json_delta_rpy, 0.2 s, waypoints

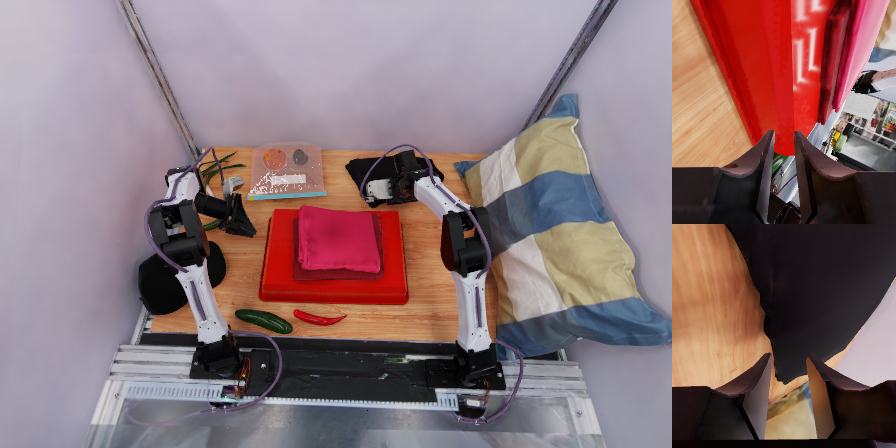R 564 -189 50, 50 7 -86, 85 16 50, 33. L 356 289 107, 3 -84 -55, -5 -55 84, 19. Camera -166 32 995, 53 1 -85, 3 -100 1

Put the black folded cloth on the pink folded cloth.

{"right": {"position": {"x": 4.4, "y": 1.7, "z": -21.1}, "rotation": {"roll": 1.1, "pitch": 1.6, "yaw": 0.6}, "grip": 0.38}, "left": {"rotation": {"roll": 0.0, "pitch": -0.1, "yaw": 0.0}}}
